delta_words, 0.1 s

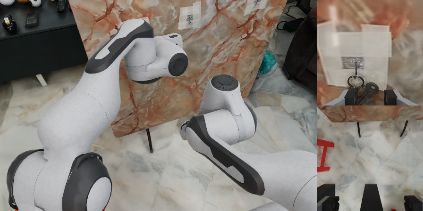R 169 751 393, 0 100 0, 95 0 32, 77. L -43 606 708, -35 42 84, 92 0 39, 31. Camera 1061, 0 83 56, 100 0 0

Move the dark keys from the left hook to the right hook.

L left 1 away 7 tipaway 0 open 1
